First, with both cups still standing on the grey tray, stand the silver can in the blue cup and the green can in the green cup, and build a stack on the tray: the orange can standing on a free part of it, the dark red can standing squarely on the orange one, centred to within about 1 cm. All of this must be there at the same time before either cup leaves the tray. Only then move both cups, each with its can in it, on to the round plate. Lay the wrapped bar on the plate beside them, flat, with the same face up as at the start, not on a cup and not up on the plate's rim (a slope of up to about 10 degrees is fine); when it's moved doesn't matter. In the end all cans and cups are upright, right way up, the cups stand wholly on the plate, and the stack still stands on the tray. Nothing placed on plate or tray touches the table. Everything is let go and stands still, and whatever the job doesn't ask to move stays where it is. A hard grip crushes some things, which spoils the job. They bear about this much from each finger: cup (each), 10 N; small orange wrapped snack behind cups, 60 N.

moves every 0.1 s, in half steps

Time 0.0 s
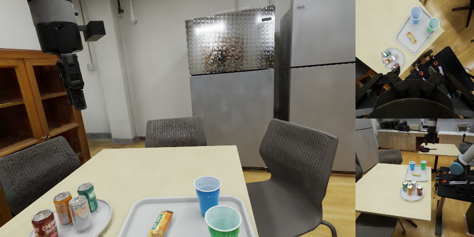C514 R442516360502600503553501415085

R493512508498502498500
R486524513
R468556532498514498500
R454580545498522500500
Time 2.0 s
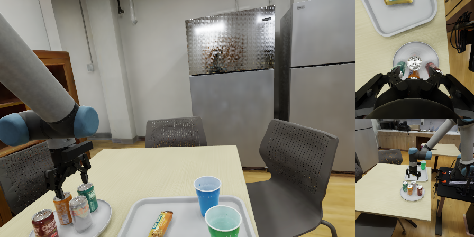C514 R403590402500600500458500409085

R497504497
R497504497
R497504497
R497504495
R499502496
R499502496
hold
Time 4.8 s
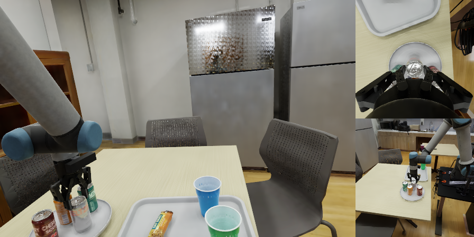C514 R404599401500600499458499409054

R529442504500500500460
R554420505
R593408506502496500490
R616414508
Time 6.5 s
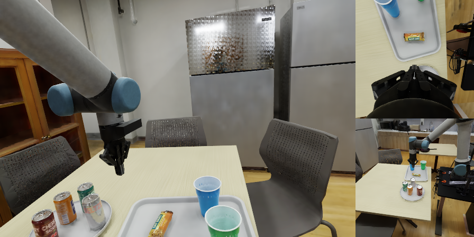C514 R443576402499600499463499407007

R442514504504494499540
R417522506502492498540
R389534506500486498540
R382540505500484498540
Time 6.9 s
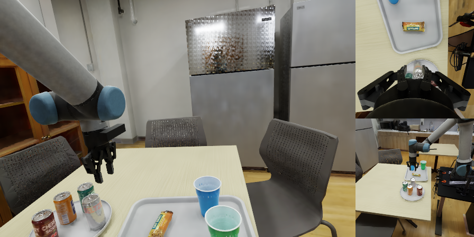C514 R428580403500600501468501405053

R397544504500486500538
R416544502498490500526
R451536500498494500515
R471530498
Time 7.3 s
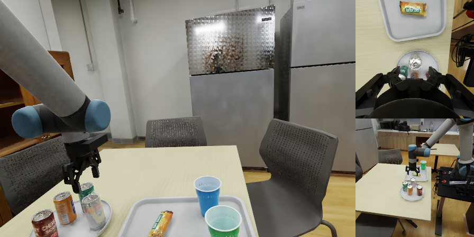C514 R414587404500600500474500403085

R489516498
R493510497
R498504498
R500504498
R500504498
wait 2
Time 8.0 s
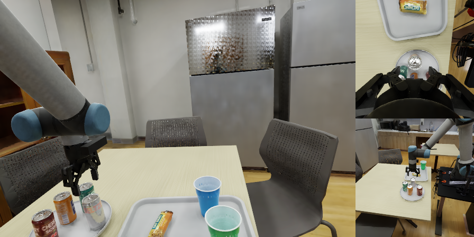C514 R413589403500600500475500403085

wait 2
R502512498500500500491
R503522497500500500491
R503542497500500500491
R505552497
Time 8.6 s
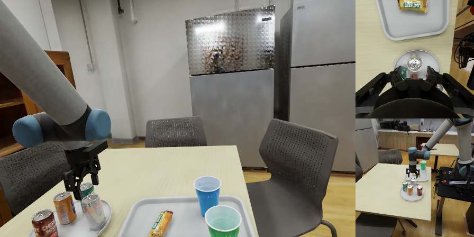C514 R414594403500600500475500403076

R505548497
R506532499
R504514501
R504506499
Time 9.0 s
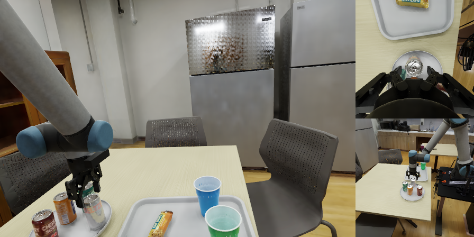C514 R414599403500600500475500403076

hold
hold
hold
hold
hold
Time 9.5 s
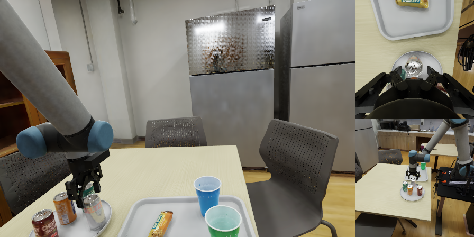C514 R414599403500600500475500403076

hold
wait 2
R500498502500500500460
R500498502500500500460
R500498502500500500460
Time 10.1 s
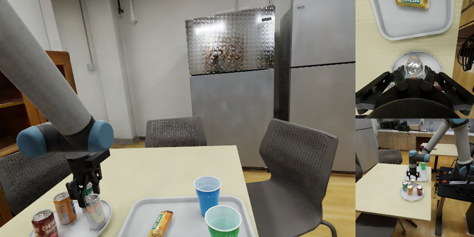C514 R414599403500600500475500403057

R500498500500500500460
R502484500500500500460
R504472501500500500460
R529440502500500500460
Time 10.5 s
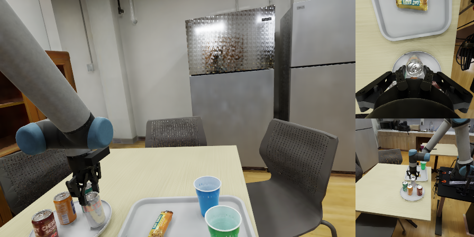C514 R415596402500600500475500403054

R554418503
R595406504502498500490
R620414505
R641428506
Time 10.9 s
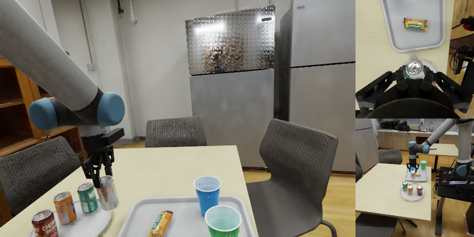C514 R432582402500600500476500403054

R644438506500498500490
R648448505
R648452505500496500490
R650458504
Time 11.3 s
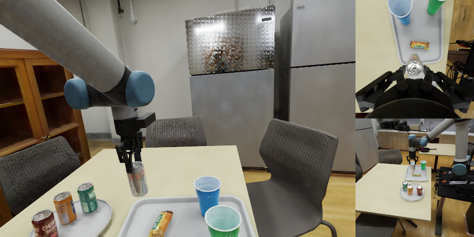C514 R459572403500600500477500403054

R652462504
R654466503502498500490
R652468504
R648474505500496500490
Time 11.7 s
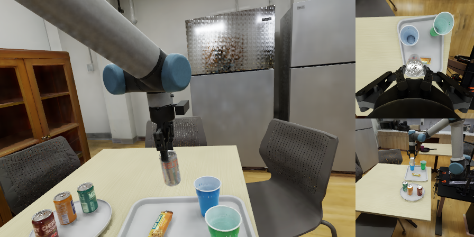C514 R487566403501600500478501402054

R646476503
R626484503
R605490502
R566502502
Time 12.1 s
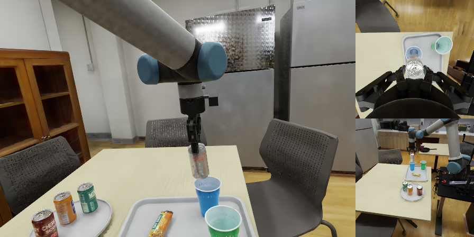C514 R508563404501600500479500402054

R543506501
R517508502
R509504502
hold
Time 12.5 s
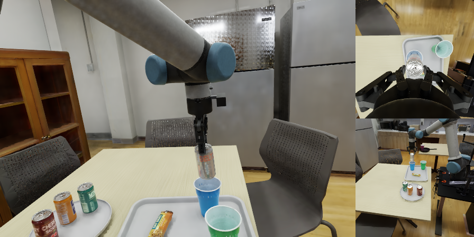C514 R512564404500600500479500402054

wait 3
R504514501
R506526501
R506562501
R504590499
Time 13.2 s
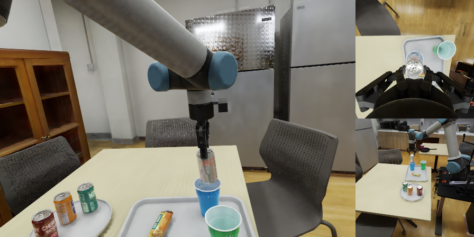C514 R513571404501600500479500402054

R502610500
R500608498
R498586498
R497568497
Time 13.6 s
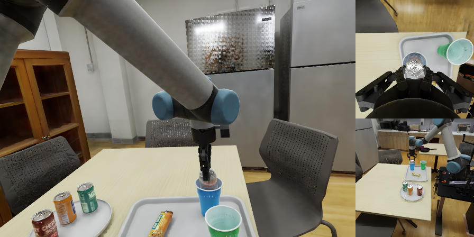C514 R514588404501600500479500402054

R498544498
R498534498
R498518498
R498510498
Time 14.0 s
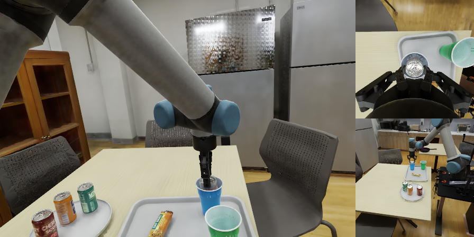C514 R514593404501600500479500402054

R496504499
R498504498
R498504498
R498502498
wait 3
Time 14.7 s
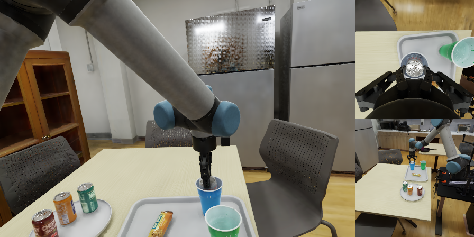C514 R513593404500600500479500402054

R498500500500498502514
R498500500500498502509
R490490502500500500509
R484480503500500500505
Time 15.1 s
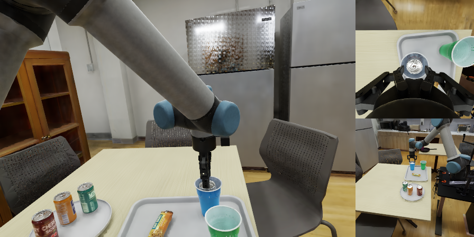C514 R512593404500600500480500402063

R447472509
R415472514500496500500
R378474520
R364476525500494500500
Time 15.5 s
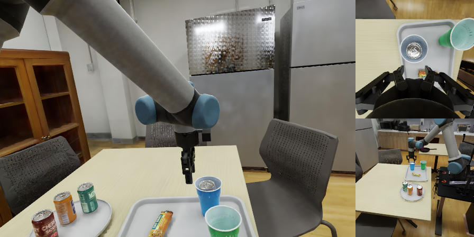C514 R497589406500600500481500402062

R355482527500492500500
R353484528502492500500
R352488526502492500500
R352488526502492500500
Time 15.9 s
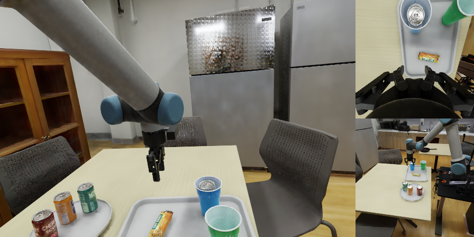C514 R470587411499600500486500401062

R354490525500492500500
R352490526500492500500
R352492526500492500500
R352494526500492500500
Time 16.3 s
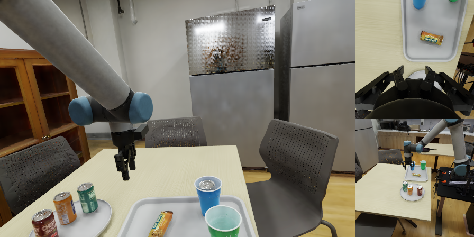C514 R444586416499600500490500400062

R352496526500492500500
R352498526500492500500
R356500525502492500500
R362504524
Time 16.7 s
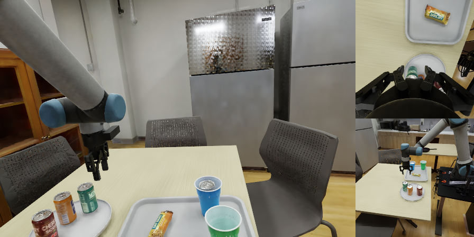C514 R417586420500600500495500400062

R386510521500496500500
R404514519
R441516511
R460516507
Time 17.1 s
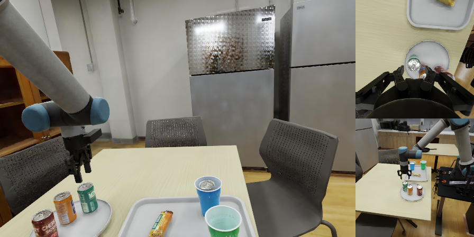C514 R402588423499600500496500400062

R484510503
R491506504
hold
hold
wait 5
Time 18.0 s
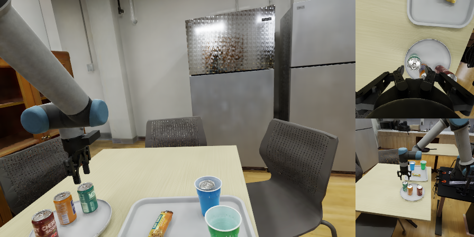C514 R401589423499600500496500400062

R500510500500498500513
R500522500500498500513
R500542500500500500513
R498554500
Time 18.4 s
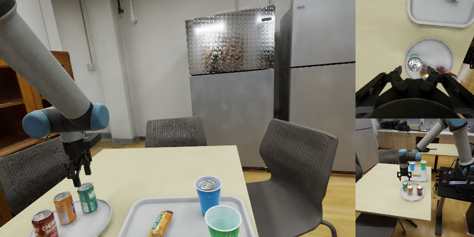C514 R401594424500600500497500400075

R498548500
R498534498
R499516496
R499508496
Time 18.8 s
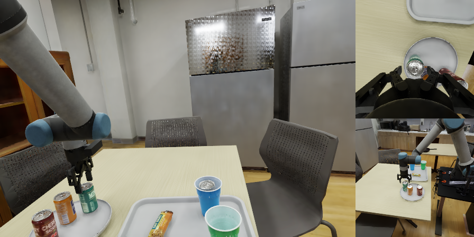C514 R400599424500600500496500400076

R501502496
R501502496
hold
hold
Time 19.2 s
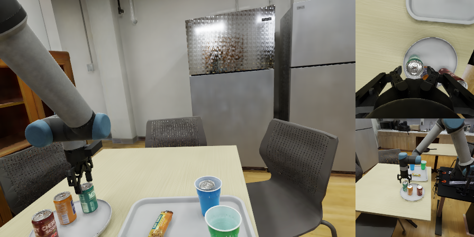C514 R400599424499600500496500400076

hold
R500500500500500500460
R500498500500500500460
R500498500500500500460
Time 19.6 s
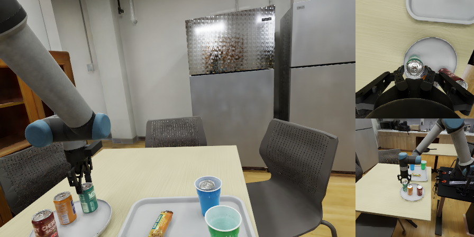C514 R400599423499600500496500400057

R500498500500500500460
R504484499500500500460
R506470499500500500460
R533440485500500500460
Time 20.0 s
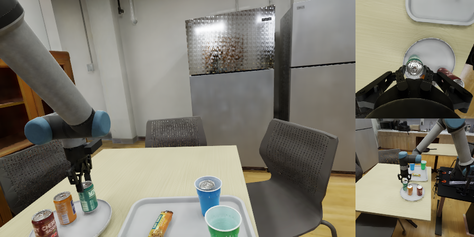C514 R401597423499600499496499400054

R560420473
R598414452
R615422444
R631436435
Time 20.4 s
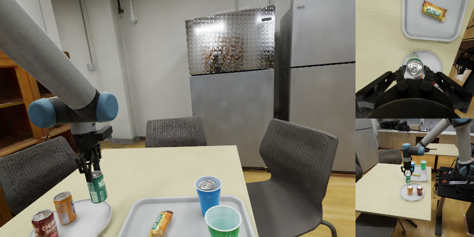C514 R418583414499600499497499400054

R633444434502502500490
R638454429
R638458429
R638462429
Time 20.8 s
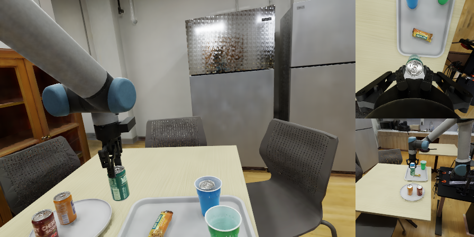C514 R443575401499600500496500400054

R638466429500502498490
R640470429
R640472429
R640472427500502500490
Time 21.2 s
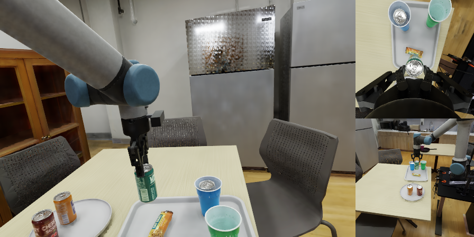C514 R468570389500600500495500400054

R640472427
R640472427
R640472429
R639474431502502500490
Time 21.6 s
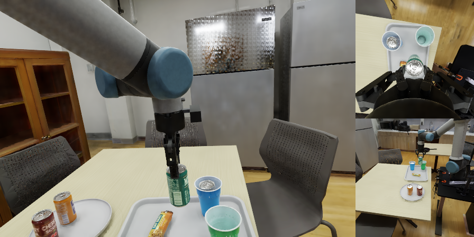C514 R493566375500600499494499400054

R639476433
R618486442
R600490450
R565500468
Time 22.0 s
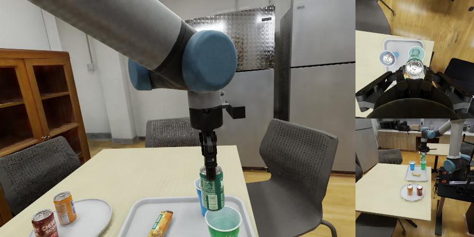C514 R513564365500600500493500400054

R545504480
R519506492
R512500497
R504498499
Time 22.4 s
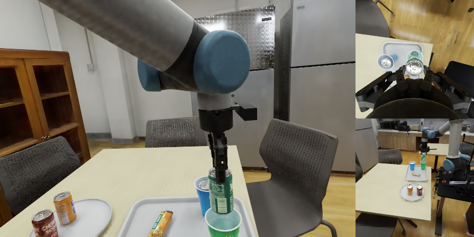C514 R517565363500600500493500400054

R504498499
R504498499
R504498501
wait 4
R500512500
R500526500
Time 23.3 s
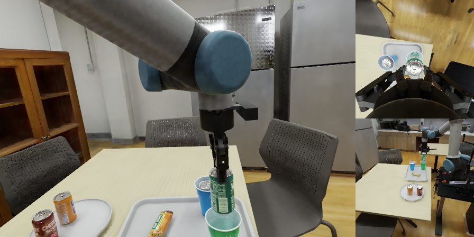C514 R517565363500600500493500400054

R500562500
R498590498
R498608498
R496606499
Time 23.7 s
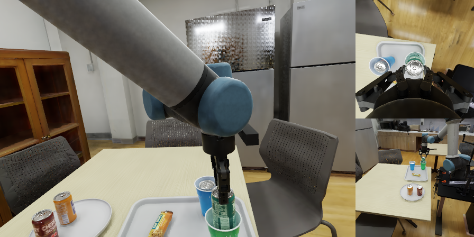C514 R517581363500600500493500400054

R498586498
R495568497
R496542499
R496532499
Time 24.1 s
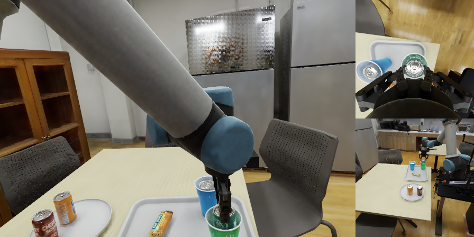C514 R517592363500600500493500400054

R496518499
R496510499
R496504499
R496504499
R496502499
R496502499
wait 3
